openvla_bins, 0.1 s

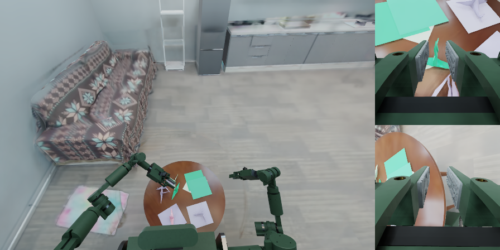R 324 371 1239, -46 32 83, 87 37 34, 25. L -102 427 1232, 68 63 38, -16 63 -76, 25. Camera 1274, 0 -70 -72

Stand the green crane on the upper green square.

128 128 128 128 128 128 78 130 131 131 128 128 128 88
